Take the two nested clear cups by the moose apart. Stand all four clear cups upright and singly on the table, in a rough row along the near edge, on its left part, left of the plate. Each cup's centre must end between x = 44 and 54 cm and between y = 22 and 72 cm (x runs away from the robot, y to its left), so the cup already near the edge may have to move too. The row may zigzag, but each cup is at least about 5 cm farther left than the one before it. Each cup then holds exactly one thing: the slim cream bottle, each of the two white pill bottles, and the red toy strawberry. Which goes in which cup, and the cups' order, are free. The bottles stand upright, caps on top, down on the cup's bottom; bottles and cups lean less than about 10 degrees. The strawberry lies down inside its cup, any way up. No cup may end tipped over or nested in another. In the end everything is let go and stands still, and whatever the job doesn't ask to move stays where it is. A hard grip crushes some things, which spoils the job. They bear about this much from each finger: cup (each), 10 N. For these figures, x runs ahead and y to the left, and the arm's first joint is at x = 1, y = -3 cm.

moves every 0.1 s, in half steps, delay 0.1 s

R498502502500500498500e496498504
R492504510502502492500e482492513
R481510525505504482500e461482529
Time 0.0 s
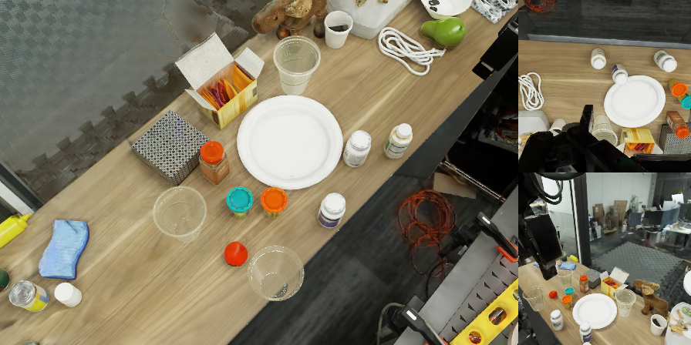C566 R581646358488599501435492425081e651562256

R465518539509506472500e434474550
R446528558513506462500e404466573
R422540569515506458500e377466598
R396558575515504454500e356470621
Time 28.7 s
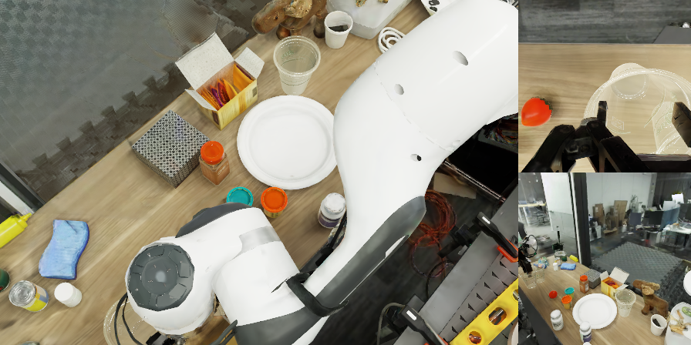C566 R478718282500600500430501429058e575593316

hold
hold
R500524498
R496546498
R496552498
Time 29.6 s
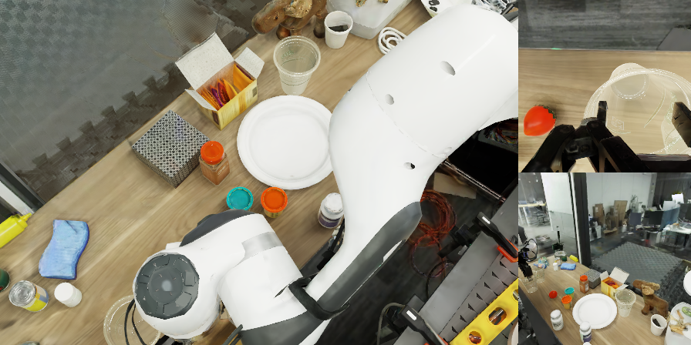C566 R481723283503600502430503429058e573594316

R482524495496502506500
R482522493496500504500
R484522493494500504500
R484520493494500504500
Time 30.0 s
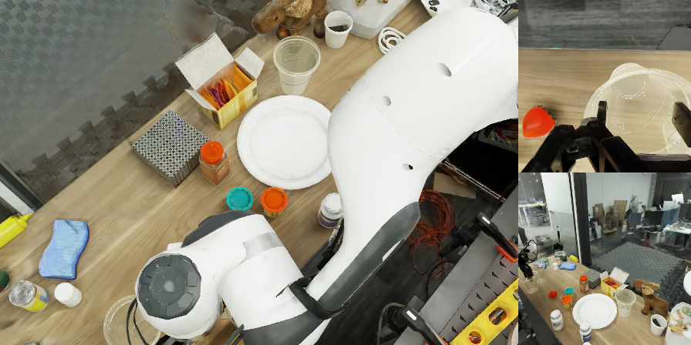C566 R481725283502600502430503429058e573595316

R482520493496500504500
R482520493496500504500
R482518493496500504500
R484516495496502504487
R486512496496502502487
R490506498498502502490
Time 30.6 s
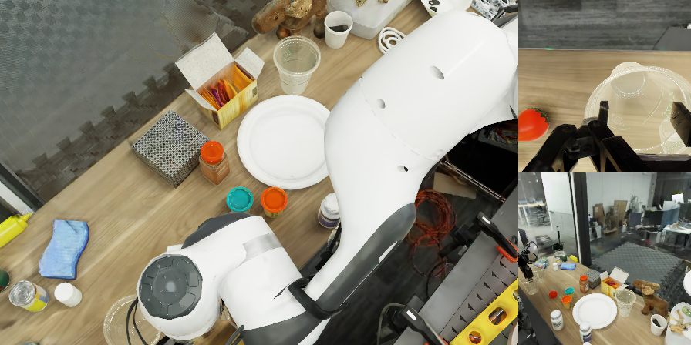C566 R479726282501600501430501429051e572596317

R494502500
hold
R500500500
hold
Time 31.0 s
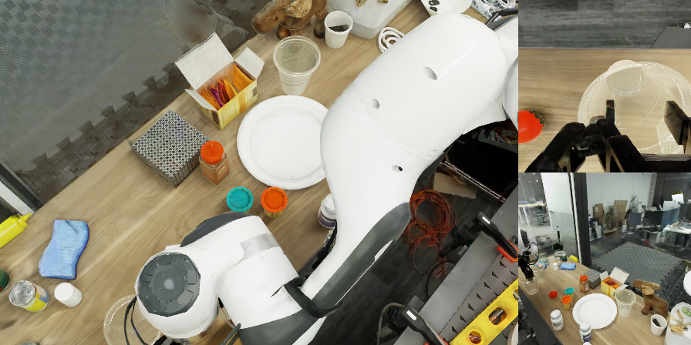C566 R478727282500600500430500429045e571598317

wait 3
R500468502
R500436502
R513408528
R532392553
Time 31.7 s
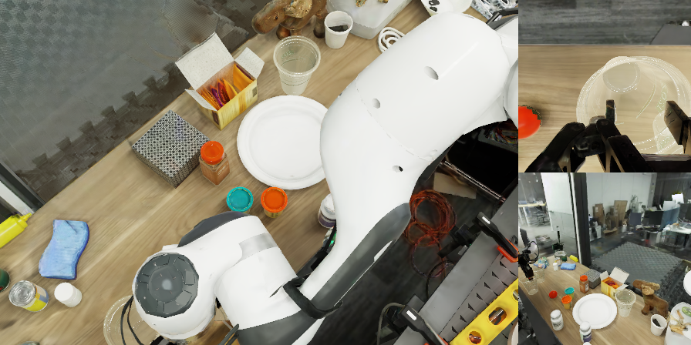C566 R477726282499600500429499429045e571597317

R557410594500498494519
R580436622500496492519
R592468633500496492516
R596490633498496492509
